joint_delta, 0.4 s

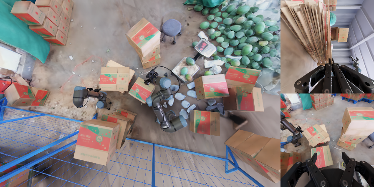R joints -50 -84 -57 -93 103 -16, 426 -209 700, 32 56 -77, 87 -50 0, 88. L joints 10 -99 -136 -124 63 89, 241 573 176, 62 -79 0, 0 0 100, 5. Camera 137 -322 1641, 12 16 -98, 23 -97 -13

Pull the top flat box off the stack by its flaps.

R500500500500500500499 L483487519496493497495
